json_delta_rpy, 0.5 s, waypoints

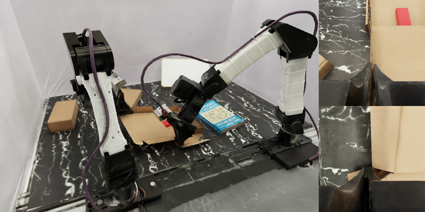R 135 74 31, -5 56 -83, 100 7 -1, 0. L 345 198 76, 9 -95 -29, -100 -10 1, 1. Camera -352 336 506, 80 -31 -51, -36 -93 0

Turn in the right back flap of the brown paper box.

{"right": {"position": {"x": 14.9, "y": -15.5, "z": 2.8}, "rotation": {"roll": 0.7, "pitch": 0.2, "yaw": 1.5}}, "left": {"position": {"x": 0.0, "y": 0.0, "z": 0.1}, "grip": 0.00}}
